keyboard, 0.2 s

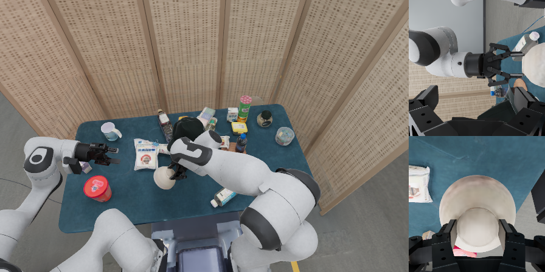R -144 1018 489, -60 79 -9, 26 8 -96, 46. L -351 853 479, 98 21 -2, -21 98 0, 85. Camera 1237, 1 82 57, 100 -1 0

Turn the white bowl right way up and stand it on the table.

R> a7 r12 k2 e2 j8 x40
